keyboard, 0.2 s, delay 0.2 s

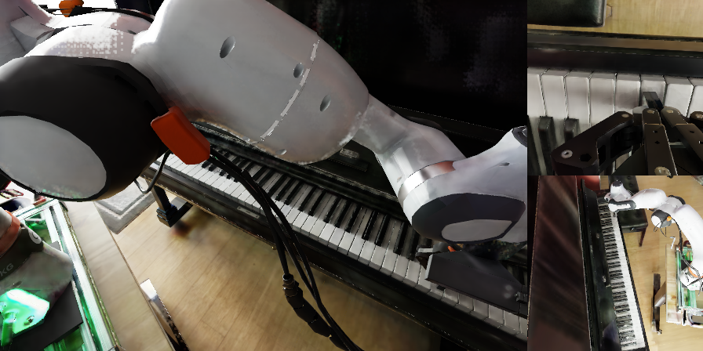R 333 520 220, 10 100 0, -86 9 50, 1. Camera 530, -3 70 72, 100 4 0

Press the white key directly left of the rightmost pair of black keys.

> f3 w1 x1
